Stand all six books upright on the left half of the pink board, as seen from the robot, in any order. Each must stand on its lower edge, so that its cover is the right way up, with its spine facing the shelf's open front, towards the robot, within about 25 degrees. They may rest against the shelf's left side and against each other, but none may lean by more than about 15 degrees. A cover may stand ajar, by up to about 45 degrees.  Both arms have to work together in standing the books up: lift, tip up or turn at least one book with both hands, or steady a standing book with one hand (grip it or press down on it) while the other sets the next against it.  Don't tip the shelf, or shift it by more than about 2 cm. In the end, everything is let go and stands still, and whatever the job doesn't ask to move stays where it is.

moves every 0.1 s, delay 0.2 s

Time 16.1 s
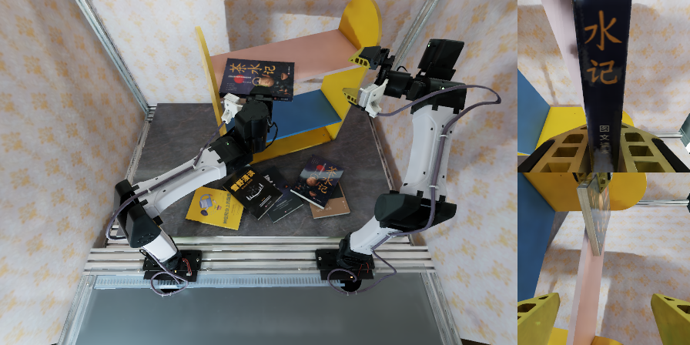C561 R557596378416518551486402510082 L502610380510500600499400500015

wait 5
L501491499500500503490
L502482497500499505490
L501474496500498509490
L499468493501496512490
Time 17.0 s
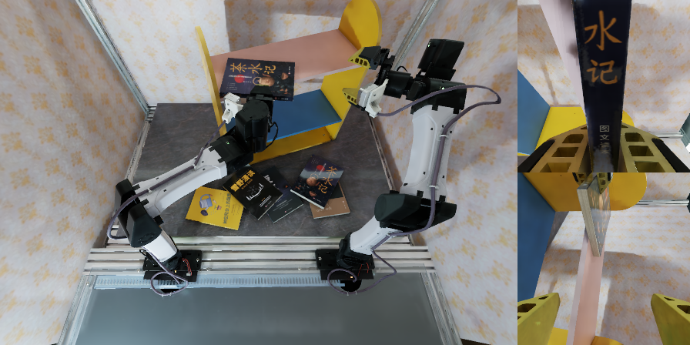C561 R557596378416518551486402510082 L502609381510500600501400500015

L496465491502493516490
L496465490502492520490
L495472489501491524490
L492478490500491526490
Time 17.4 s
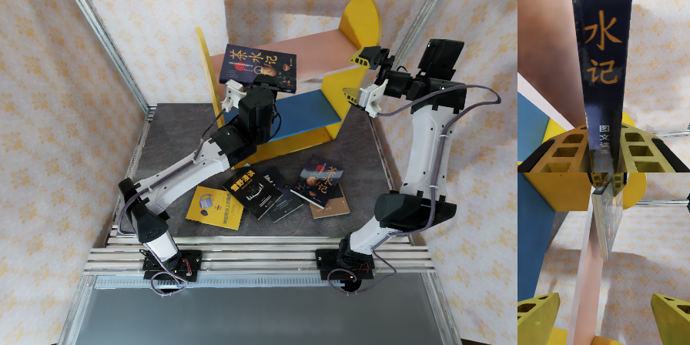C561 R557596378416518551486402510082 L503600381507500600513401499015

L489483491499490528490
L488483492498490528490
L487483491498490528490
L486483490498490527490
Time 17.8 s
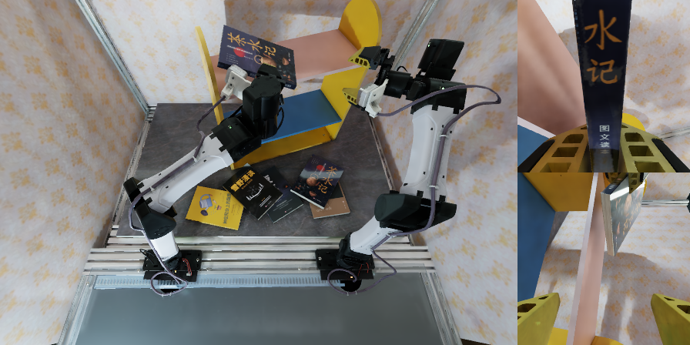C561 R557596378416518551486402510082 L503593380499499600536407500015

L483485489497490528490
L482485489497491527490
L481487488496491528490
L481488488495491528490
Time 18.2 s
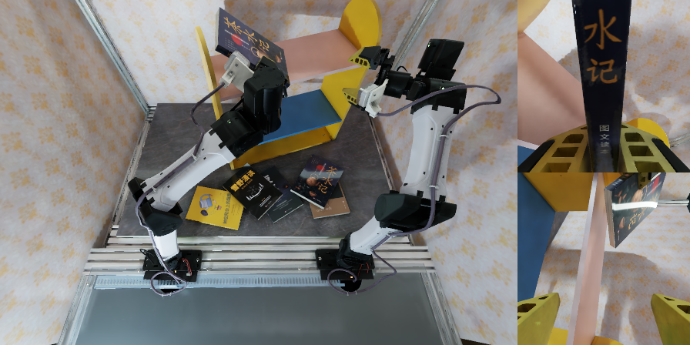C561 R557596378416518551486402510082 L499588379491499600559419504015

L480490487495490527490
L480493487494491527490
L479496486493491527490
L476495484493491527490
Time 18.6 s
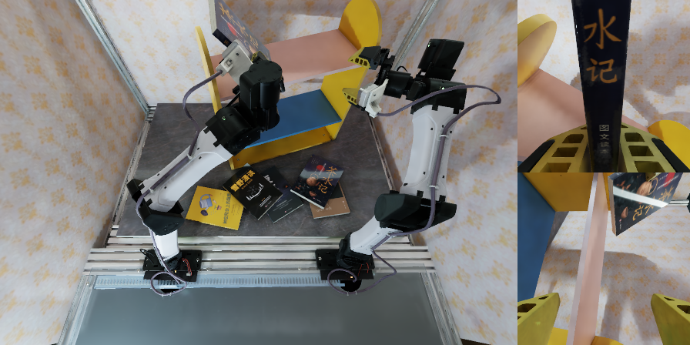C561 R557596378416518551486402510082 L494584377483499599577437512015

L473492481494491526490
L470490478494491525490
L466490475494491524490
L463486471495491522490
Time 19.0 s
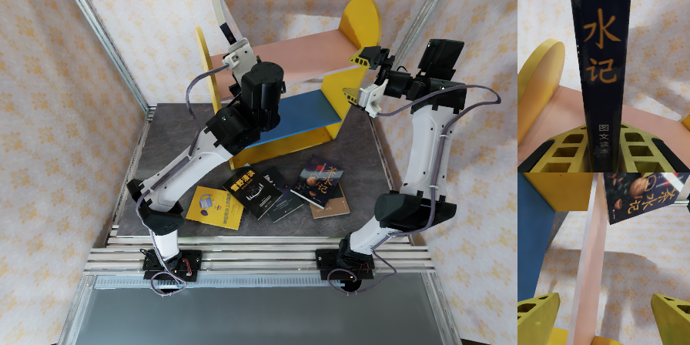C561 R557596378416518551486402510082 L491586376476501597590463522015

L458487481497493514490
L457489492501495505490
L461491499503496499490
L465493503504498496490
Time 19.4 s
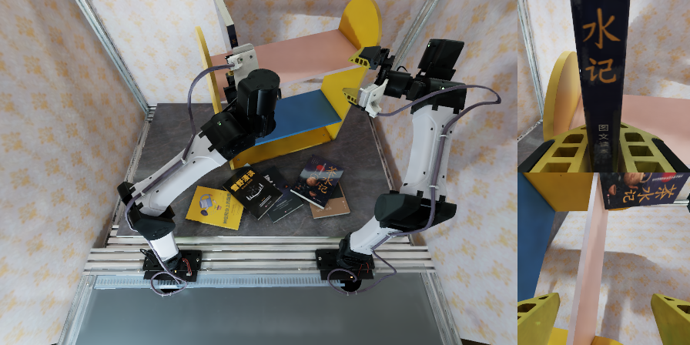C561 R557596378416518551486402510082 L486588373471502596595489529015

L476493500504500494490
L483495496504502494490
L488498494504502494490
L489500494503502495490
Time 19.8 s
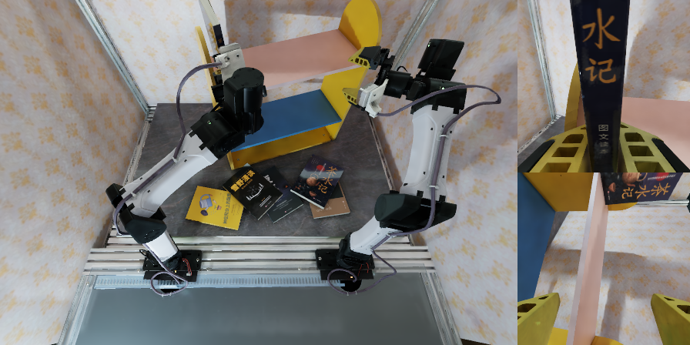C561 R557596378416518551486402510082 L478590376466501594594491534015

L491500494503501496490
L492501495502501497490
L493501496
L494501496
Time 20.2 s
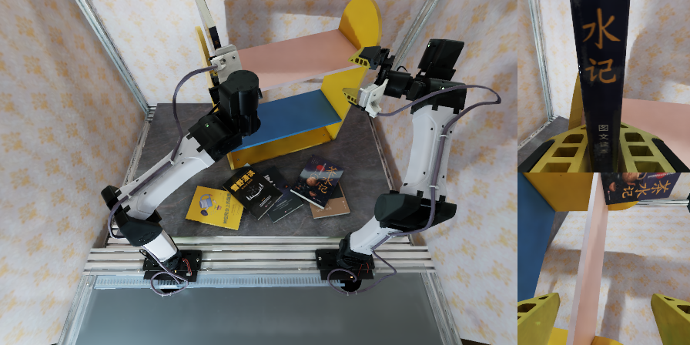C561 R557596378416518551486402510082 L477590375467500594594488533015

L494501496500501498530
L494501496500501498530
L494501496500501498522
L494501496
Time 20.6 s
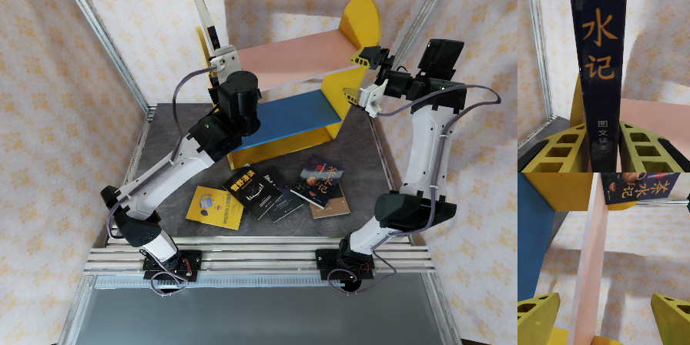C561 R557596378416518551486402510082 L477590375467499594594487533033

L494501496
L495500497
L499498491
L503497486
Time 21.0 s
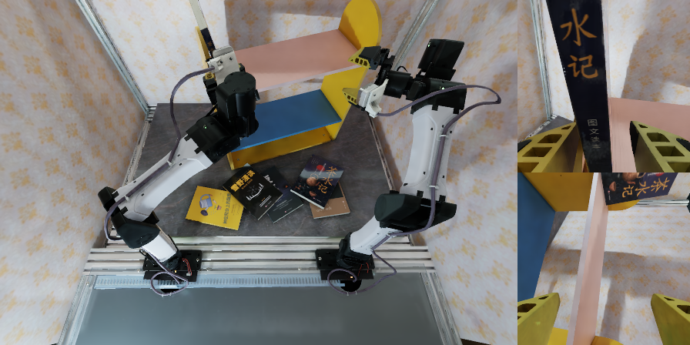C561 R557596378416518551486402510082 L475589375467499594593486533044

L508500477
L511502470498500503500
L512503465498499503500
L509504464498497503500
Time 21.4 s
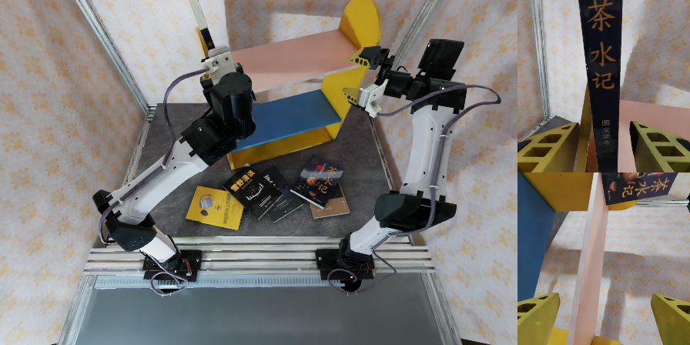C561 R557596378416518551486402510082 L476588371469499595594483530044

L506515476498498503500
L504525487498499503500
L503528496499500502500
L504517498
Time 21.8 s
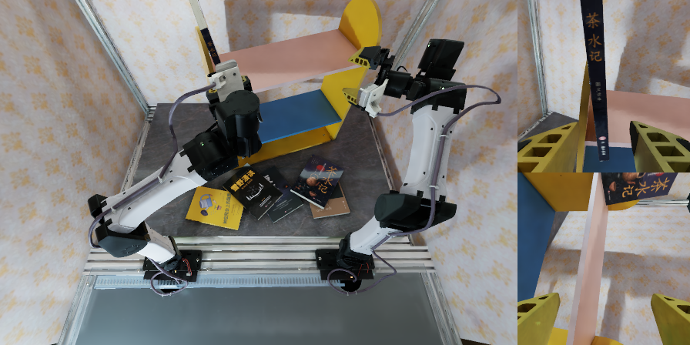C561 R557596378416518551486402510082 L480590362473500596595485527044

L505511498502501498500
L505506497503502497500
L505507497502503497500
L506505497502503498500
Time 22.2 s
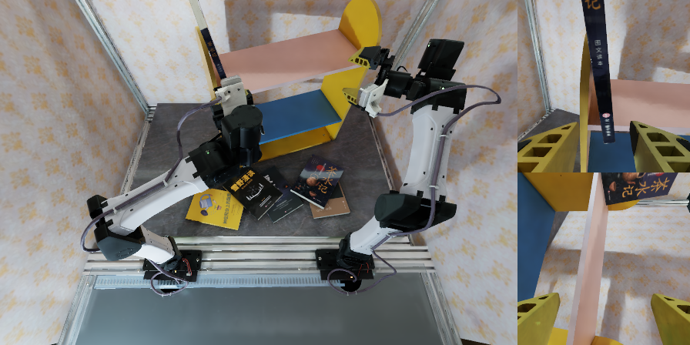C561 R557596378416518551486402510082 L480598362473501596596489527044

L507505498502503498500
L508506498501503498500
L508506498501504499500
L508506498501504499500
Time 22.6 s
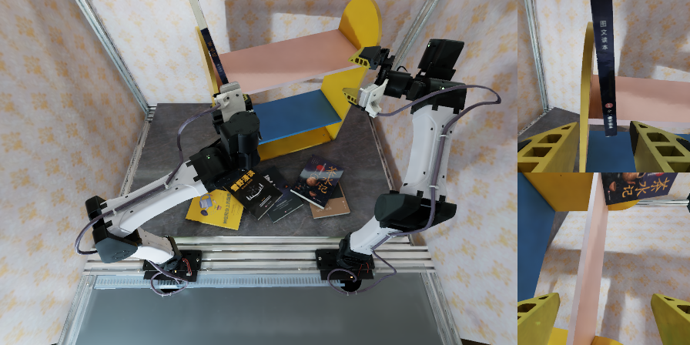C561 R557596378416518551486402510082 L480601362474500597596487526044

L508504498501503499500
L507500498501502499463
L506498498501502499463
L506498498501502499482
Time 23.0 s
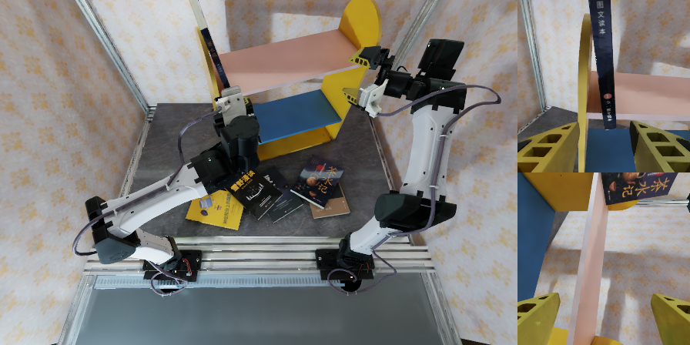C561 R557596378416518551486402510082 L481603362476501597596487524035

L506498498
L506498498
L506499498
L504500499
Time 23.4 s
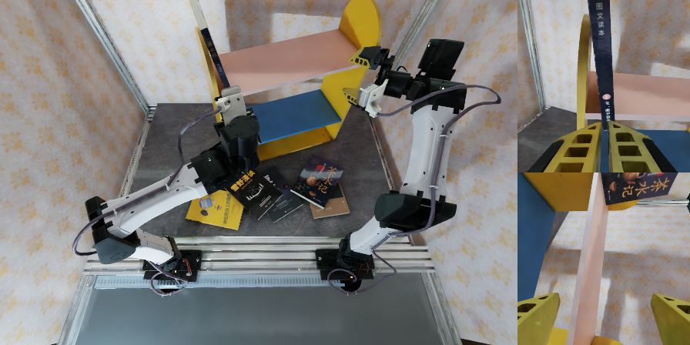C561 R557596378416518551486402510082 L481603362476500597596486523004

L503500500
L502501501
L502502501
L501502501
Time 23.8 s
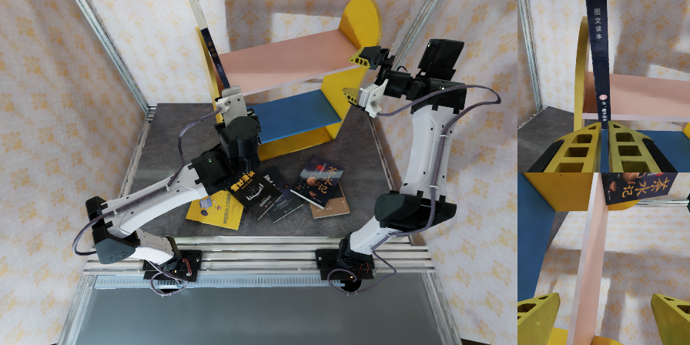C561 R557596378416518551486402510082 L482603361477500597596485522004

L501502501
L501502500
L501502501
L501502501
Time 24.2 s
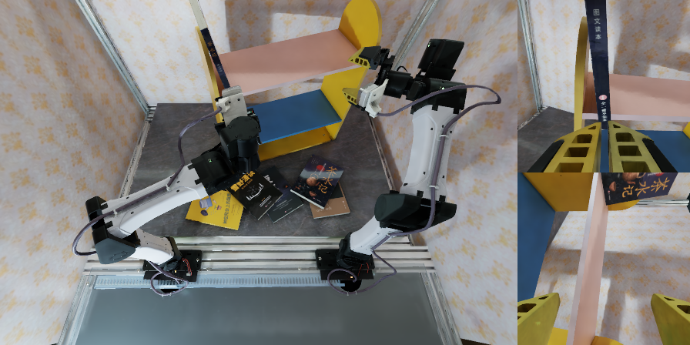C561 R557596378416518551486402510082 L482603361478500597596485522004

L501502501
L501502501
L501502500
hold
L501502501
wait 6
L500503506501498498500
L498504511502496495500
L496504515501494495500
L493501517501494496500
L488497521502492496500
L486490521503492495500
